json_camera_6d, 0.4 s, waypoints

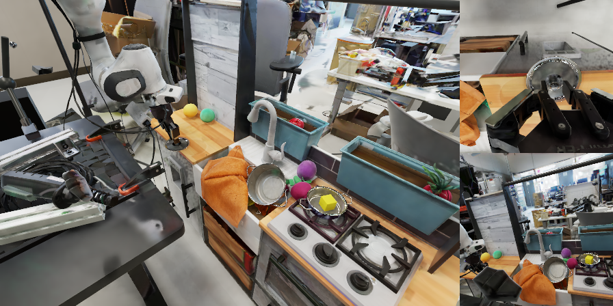R -215 -56 884, 15 71 68, -62 -47 63, 32. Camera 633, 1 -80 -60
{"arm": {"position": [-0.215, -0.056, 0.884], "rotation": [-0.772, 0.518, -0.368, -0.617, -0.471, 0.631], "gripper": 0.032}}

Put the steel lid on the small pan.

{"arm": {"position": [-0.210, -0.052, 0.896], "rotation": [-0.770, 0.527, -0.360, -0.619, -0.479, 0.623], "gripper": 0.032}}
